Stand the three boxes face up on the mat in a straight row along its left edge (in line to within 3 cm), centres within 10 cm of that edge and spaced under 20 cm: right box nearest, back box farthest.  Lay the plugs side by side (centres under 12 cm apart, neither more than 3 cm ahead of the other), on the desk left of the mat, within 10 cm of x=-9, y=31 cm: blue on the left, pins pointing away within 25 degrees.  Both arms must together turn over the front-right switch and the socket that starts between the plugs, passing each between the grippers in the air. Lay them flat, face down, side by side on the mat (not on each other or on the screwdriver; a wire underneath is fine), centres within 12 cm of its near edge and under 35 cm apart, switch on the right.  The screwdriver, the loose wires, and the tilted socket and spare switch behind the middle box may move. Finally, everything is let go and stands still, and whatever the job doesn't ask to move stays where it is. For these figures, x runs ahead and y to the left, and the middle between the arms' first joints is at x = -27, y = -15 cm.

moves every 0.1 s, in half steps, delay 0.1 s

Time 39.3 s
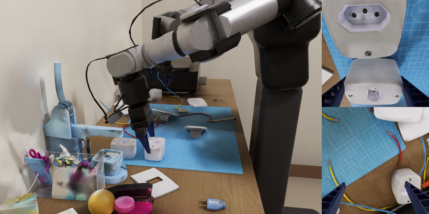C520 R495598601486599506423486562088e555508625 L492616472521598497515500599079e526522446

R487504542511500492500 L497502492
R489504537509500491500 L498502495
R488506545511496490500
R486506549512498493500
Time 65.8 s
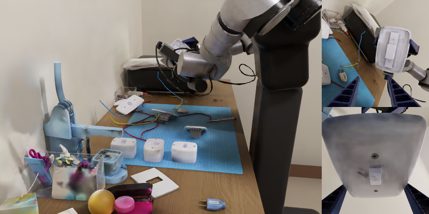C520 R513547556454474415564424488082e609546623 L518556528486511598556419517045e544501414

R491496491481512493490 L483488523507508499500
R494496490483510494490e522532453 L485490517504506500500
R491496491481510493490e523532447 L485488517506506501500
R491496496483510494490 L486490516506504501500
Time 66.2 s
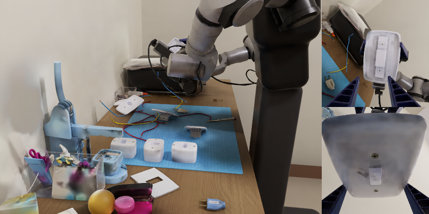C520 R511546554446466423560420494082e613552615 L517552533492505600555417509045e536498421

R493498497487508494490 L486494511504502500500
R495498496489506495490 L487494509503502499500
R497498496492504498490 L488496507502502501500
R496498498492504498490e509512471 L488496507504502502500
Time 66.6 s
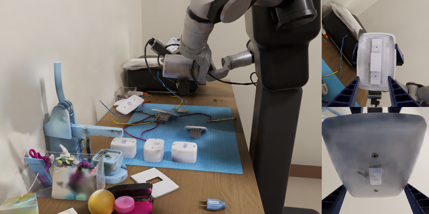C520 R510546552441461429557418498082e616555608 L516550536495501600555416504045e531497426

R496500498493504497490e512512470 L488496507
R497500501493504497490 L488496507502502501500
R497498501495504497490 L489496506
L490500502
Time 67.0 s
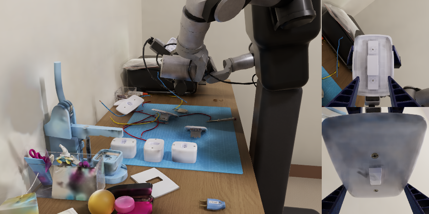C520 R509546552439459432555417500082e617557604 L516549537496498600555416500045e529497429

L489502499
L489502499
L489502499
L494500499
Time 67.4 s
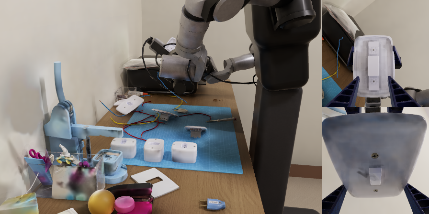C520 R509546552438459433555416501082e617557603 L515549538496498600555416500045e529497429

hold
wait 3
L499500517
L498500532
L499496535
